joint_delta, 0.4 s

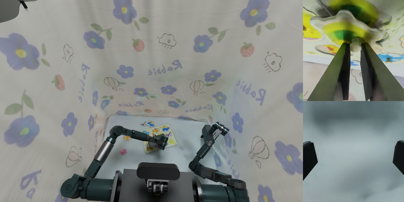R joints -68 105 121 -115 -27 127 48, 422 -405 77, -4 5 -100, -100 0 4, 80. L joints -5 111 33 -73 115 -76 -129, 467 18 41, 63 19 -76, -38 92 -8, 10. Camera -71 21 1251, 62 3 -79, 5 -100 0

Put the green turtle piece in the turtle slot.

R503501498500498502501499 L504500500494510499494490
